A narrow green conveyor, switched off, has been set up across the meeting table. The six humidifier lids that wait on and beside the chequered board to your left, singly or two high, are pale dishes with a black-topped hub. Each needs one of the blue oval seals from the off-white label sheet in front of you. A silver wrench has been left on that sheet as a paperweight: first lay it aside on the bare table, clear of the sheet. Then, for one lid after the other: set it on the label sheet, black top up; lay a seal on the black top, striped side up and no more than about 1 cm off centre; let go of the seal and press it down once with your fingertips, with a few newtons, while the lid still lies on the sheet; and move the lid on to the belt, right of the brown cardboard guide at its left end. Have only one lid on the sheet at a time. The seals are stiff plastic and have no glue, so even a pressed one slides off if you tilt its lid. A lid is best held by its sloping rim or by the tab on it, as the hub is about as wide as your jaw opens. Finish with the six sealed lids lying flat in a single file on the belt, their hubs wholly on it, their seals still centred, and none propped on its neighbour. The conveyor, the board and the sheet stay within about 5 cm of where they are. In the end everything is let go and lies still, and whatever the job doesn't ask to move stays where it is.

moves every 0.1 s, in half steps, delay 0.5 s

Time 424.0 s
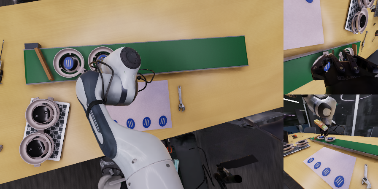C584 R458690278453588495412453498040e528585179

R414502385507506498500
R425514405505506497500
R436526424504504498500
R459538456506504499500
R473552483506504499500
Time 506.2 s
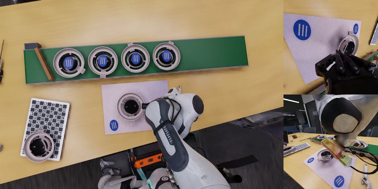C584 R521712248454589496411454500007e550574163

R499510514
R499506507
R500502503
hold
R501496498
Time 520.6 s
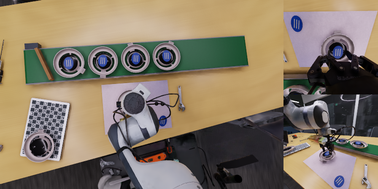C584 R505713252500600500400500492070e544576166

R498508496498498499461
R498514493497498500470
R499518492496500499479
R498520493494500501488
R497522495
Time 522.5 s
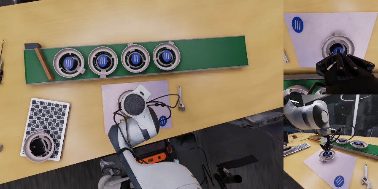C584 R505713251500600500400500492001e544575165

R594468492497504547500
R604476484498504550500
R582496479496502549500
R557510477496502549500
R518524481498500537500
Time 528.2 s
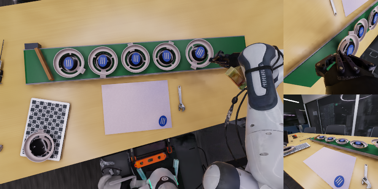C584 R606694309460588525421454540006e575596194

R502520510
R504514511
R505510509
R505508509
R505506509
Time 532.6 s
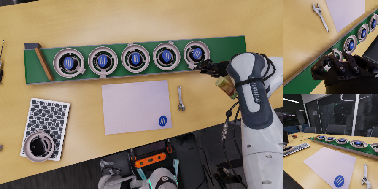C584 R585688293456588517420453537039e567584181

R350492402506494499500
R349492404507494501500
R350492408507496501500
R352492409507496501500
R352492409507496501500
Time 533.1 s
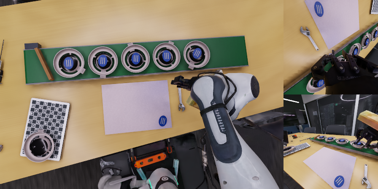C584 R554689274456589512416455529039e557575164

R352492412506494502500
R354492413506494502500
R354492416506494502500
R353492418506496502500
R351492416506496502500
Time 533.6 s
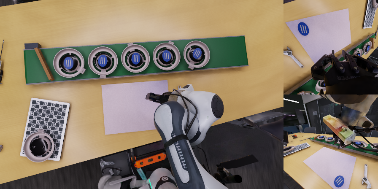C584 R524689256456589508414455522039e551572148

R350492418506496502500
R352494419506494502500
R350494421505494504500
R349494422503494505500
R346494422502494504500
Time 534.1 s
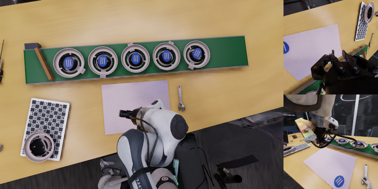C584 R494689238455589505412455515039e547572136

R341496426502494504500
R333496429501494506500
R327498430499492507500
R326502432498492506500
R331520441498492506500
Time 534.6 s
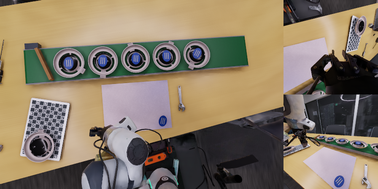C584 R463689218456590503411456507039e545572131

R333536448496492505500
R356562470495494506500
R378582488492496506500
R407584503492498506500
R424580510492500506500
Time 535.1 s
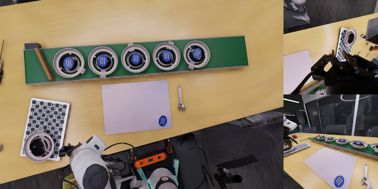C584 R438688203456590503410456501039e541573135

R445554514495502506500
R460530514495502506500
R469510513498502506500
R476498514
R480494512
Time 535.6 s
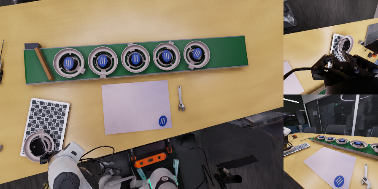C584 R419699195456590500410456496039e531575154

R483496512
R487500510
R491504508
R495504503
R499502502
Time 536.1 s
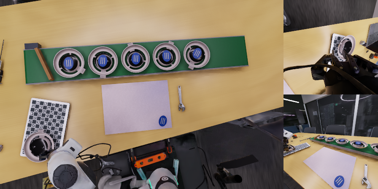C584 R415704196454589499411454498039e526579163

R500500500
hold
hold
hold
R496514499
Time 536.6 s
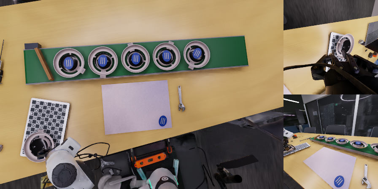C584 R413704197453588499412453498039e525579164

R490528497
R483542496
R477548497
R476544498
R477538499
R483524502
R489512501
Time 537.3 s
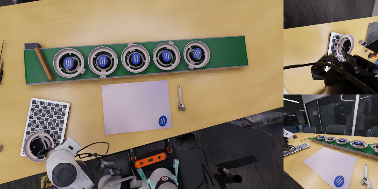C584 R412706197453588499412453497039e524580165

R493504502
R496498502
hold
hold
hold
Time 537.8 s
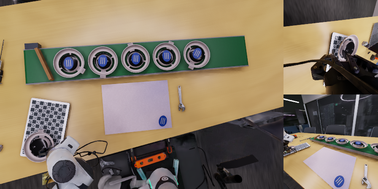C584 R409713196454589499412454496039e519584169

hold
hold
hold
R501502498500500497460
R501502498500500497460
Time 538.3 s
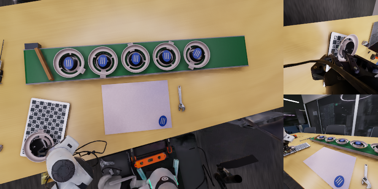C584 R409713197453588499412453498039e519584170

R501500498498500499462
R501498498498500499472
R500498500498500499481
R501500498498500499491
R504480498498500499493
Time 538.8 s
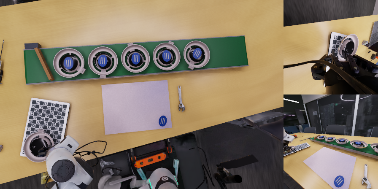C584 R409713197454589499411454498028e519584170

R504456498498500499493
R532438511498500499493
R562424525
R609436543
R650456557
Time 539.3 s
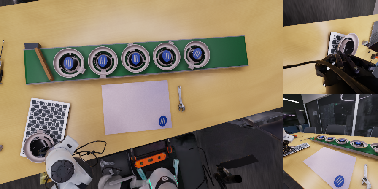C584 R408713197454589499411454498006e519584169

R678478564505496497493
R690488566508496496493
R691490564508496496493
R688488561508496499493
R685486562508496499493
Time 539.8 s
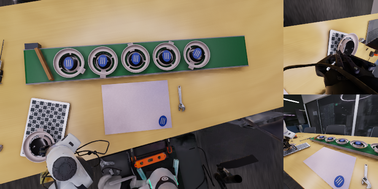C584 R414705201453588497412453501006e526580165

R684486563507496501493
R681486564506496499493
R678488564504496501493
R677490563504496501493
R677492563506496499493
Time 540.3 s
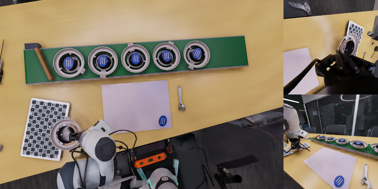C584 R450704217454589497411454501006e537574152

R675494561506496499493
R673494560506494499493
R671496560503494500493
R668494563503494500493
R665494571503494503493
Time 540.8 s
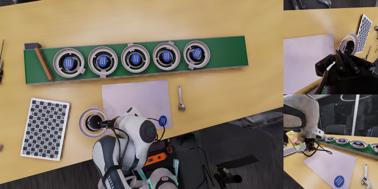C584 R479703229454589498411454501006e542572146

R661496575503494503493
R655500576502494504493
R648504575500494503493
R632510570500492503493
R617514565500492503493
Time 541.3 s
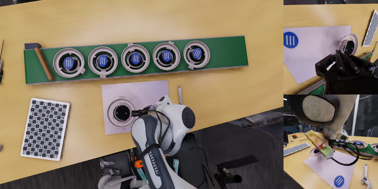C584 R512702241455589499411455501006e547572148

R590528554502492504493
R570538544502492504493
R541544529502492504493
R520546519500492503493
R509542515502494501493
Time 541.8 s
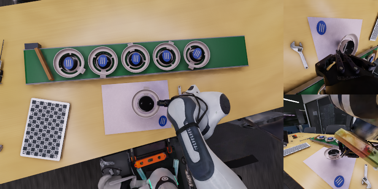C584 R542702253455589500411455502006e554573158

R504536514504494501493
R506532515506494499493
R506530515507496498493
R504522517508496499493
R504514517508496499493
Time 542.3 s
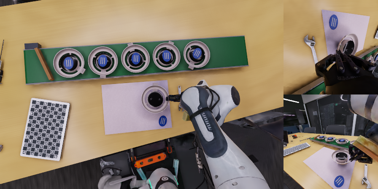C584 R553708258454589498411454502006e559576168

R503508515508496499493
R502504517508498499493
R502502517508498499493
R502502517508498499493
R500502513507498501493
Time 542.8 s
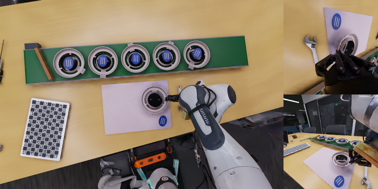C584 R553713258454589496411454501006e560578172

R497502510
R498502506
hold
hold
hold
